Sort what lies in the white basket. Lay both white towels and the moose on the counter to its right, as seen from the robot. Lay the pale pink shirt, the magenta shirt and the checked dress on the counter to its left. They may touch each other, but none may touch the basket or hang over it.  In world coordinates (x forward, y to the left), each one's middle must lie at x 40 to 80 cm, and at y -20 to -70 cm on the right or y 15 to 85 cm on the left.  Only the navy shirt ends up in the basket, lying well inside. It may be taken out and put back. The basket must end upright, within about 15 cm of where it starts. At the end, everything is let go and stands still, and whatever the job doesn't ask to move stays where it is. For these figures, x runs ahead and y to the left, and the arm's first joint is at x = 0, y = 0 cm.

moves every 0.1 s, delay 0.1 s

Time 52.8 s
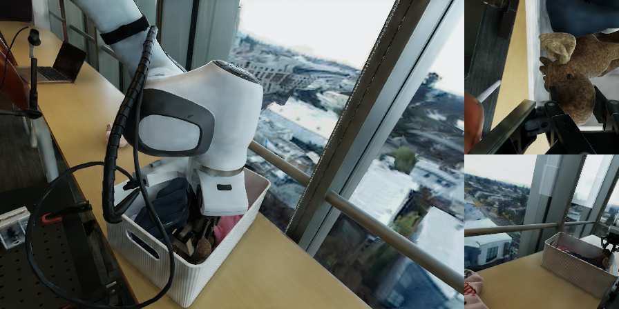C529 R504601327499600500550500586037e412464308

R507507501500500499464
R507507501500500499464
R506506501
R505506501
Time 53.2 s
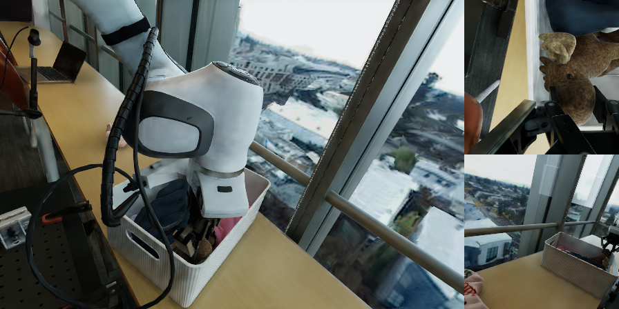C529 R504602327499600501550500586037e413464308

R505505501
R505505501
R505505501
R504505501
R504505501
R504505501
R504505501
R504505501
R504505501
R504505501
R502484505
R500463509
R499441514
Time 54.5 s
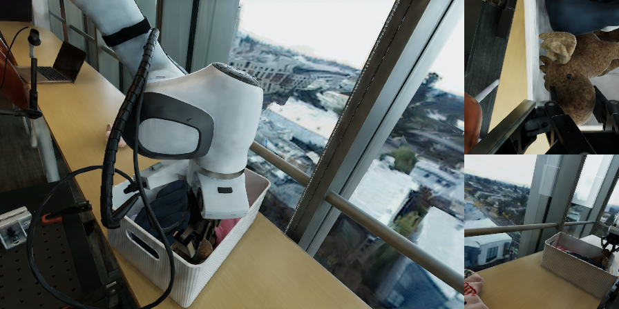C529 R505601327500600501550499587037e412464307

R498422516
R498412518
R496430511
R497433510
